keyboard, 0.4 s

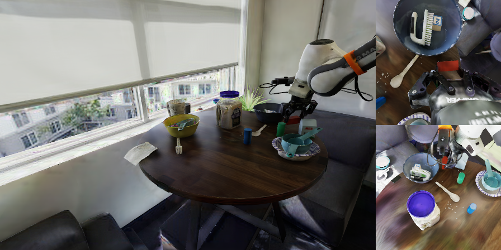R 458 332 806, 3 94 34, 100 -3 -2, 62. Camera 374, -3 37 93, 100 7 0

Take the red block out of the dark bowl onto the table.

> f10 x40
